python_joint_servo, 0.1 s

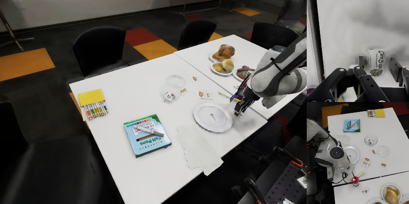R joints -26 27 1 -143 0 170 -21, 412 -186 11, 0 1 -100, 7 100 1, 46. Camera 258 532 618, 53 -46 -71, -60 -80 7
arm.servo_j([-0.452, 0.472, 0.022, -2.491, -0.006, 2.967, -0.375])
arm.gripper.move(0.046)

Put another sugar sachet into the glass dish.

pass
